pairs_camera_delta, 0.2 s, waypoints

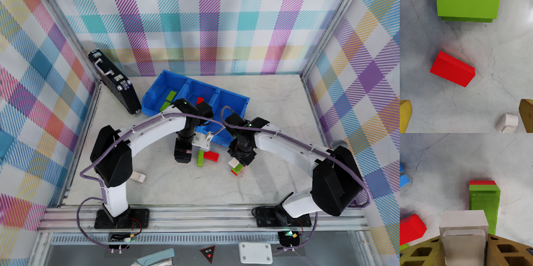R 153 102 825, -3 45 89, 71 64 -30, 31. L -62 59 822, -11 48 87, -7 87 -49, 93. Camera 852, -1 -50 -87

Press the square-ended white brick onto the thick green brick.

R: position x=+10 y=+15 z=+3 rotation rx=-4.0 ry=+2.6 rz=-1.4 grip=-31 | L: position x=-8 y=+7 z=-3 rotation rx=-0.3 ry=-2.4 rz=+4.5 grip=+1
